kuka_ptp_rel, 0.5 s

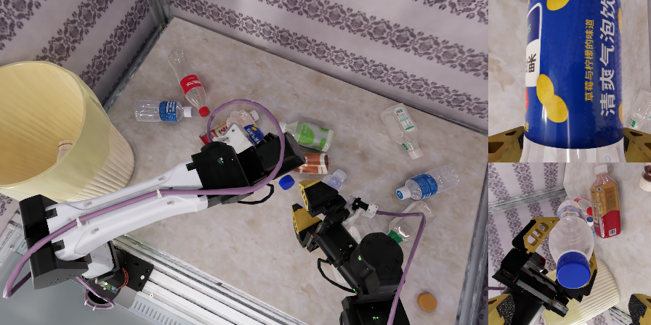R joints 30 70 42 7 -25 94, 301 -54 224, 54 78 -32, -35 -14 -93, 79. L joints -43 104 95 -52 -18 -108, 364 41 187, 55 -8 -83, 78 -31 55, 58. Camera 161 6 773, 28 13 -95, 41 -91 0

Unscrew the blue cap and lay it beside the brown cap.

R: PTP_REL {A1 3.90, A2 8.92, A3 2.92, A4 6.26, A5 3.55, A6 1.53}
R: GRIP(80.4)
L: GRIP(16.8)
